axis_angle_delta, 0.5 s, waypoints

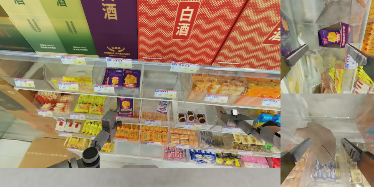R 535 -616 60, 79 -7 -60, -7 -100 2, 60. L 454 132 188, 86 -25 -44, -44 5 -90, 76. Base. Camera 84 2 906, 59 0 -81, 0 -100 0

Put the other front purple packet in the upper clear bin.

right position: -2.0 0.4 4.3; rotation: 0.35 -0.93 -0.14 2.2; gripper: 6.0
left position: 6.4 -0.6 -2.4; rotation: 0.30 0.72 0.62 2.1; gripper: 7.7
base: 0.0 0.0 -0.1
